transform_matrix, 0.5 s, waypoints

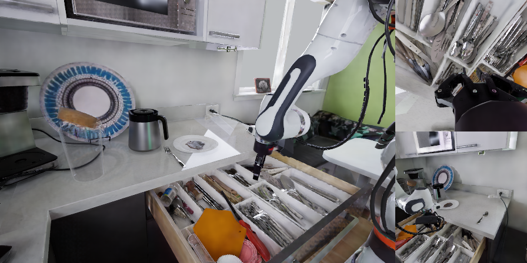R 446 -52 -43, 9 -1 -100, -57 82 -6, 38. Camera -35 529 382, 82 -48 -32, -49 -87 4
matrix: -0.820 -0.566 0.087 0.446 -0.569 0.823 -0.010 -0.052 -0.066 -0.057 -0.996 -0.043; gripper: 0.038

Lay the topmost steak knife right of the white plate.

matrix: -0.410 -0.868 0.279 0.501 -0.892 0.445 0.074 -0.254 -0.189 -0.219 -0.957 -0.054
